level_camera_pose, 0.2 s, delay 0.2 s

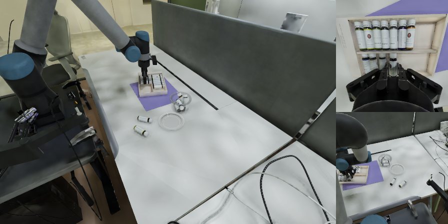R -158 541 936, -5 100 -1, 15 0 -99, 22. Camera 583, 0 66 75, 100 0 0
R461635484495600499515500401022

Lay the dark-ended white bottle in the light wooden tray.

R459636484500600500515500401037
